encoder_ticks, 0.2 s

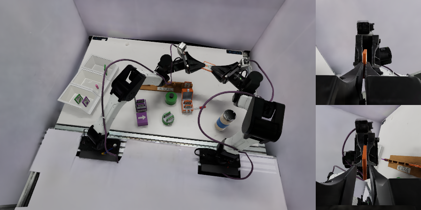R joints -13 90 38 57 -56 77, 387 -227 237, 73 69 3, 23 -20 -95, 22. L joints -38 139 94 64 35 -90, 410 -174 229, 26 -93 26, -24 20 95, 6. Camera -198 5 891, 47 3 -88, 11 -99 2
1905,3075,2480,2701,1413,2921,22,1617,3629,3118,2772,2450,1023,6

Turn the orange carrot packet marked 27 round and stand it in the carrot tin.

1904,3079,2481,2700,1413,2918,22,1617,3629,3118,2772,2450,1023,0
